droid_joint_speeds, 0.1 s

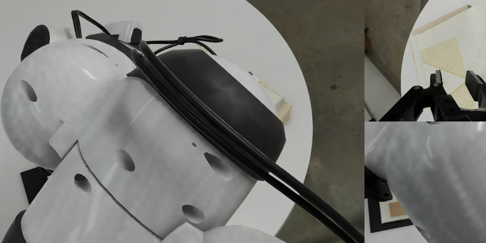R joints 60 48 -40 -110 -18 141 22, 596 105 169, 18 -63 -75, -31 69 -65, 37. Camera 1 217 1032, 54 -9 -84, -17 -98 0

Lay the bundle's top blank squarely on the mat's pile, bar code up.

[1.08, 0.86, -0.43, -0.46, -0.54, 0.87, 0.92, 0.61]
